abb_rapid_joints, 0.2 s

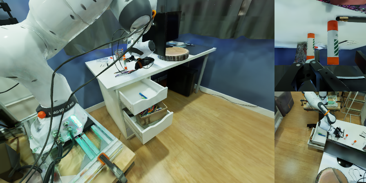R joints -43 63 57 -112 32 157 -119, 628 249 90, 15 86 -49, -99 17 0, 65. Camera -40 -475 431, 59 57 -57, 66 -75 -7
MoveAbsJ [-43.3,62.7,57.1,-111.9,32.5,157.4,-118.7], vmax, fine, tool0;
g_MoveTo 65.4;

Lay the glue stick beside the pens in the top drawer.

MoveAbsJ [-40.4,64.4,56.5,-110.0,32.3,158.9,-118.4], vmax, fine, tool0;
g_MoveTo 66.3;
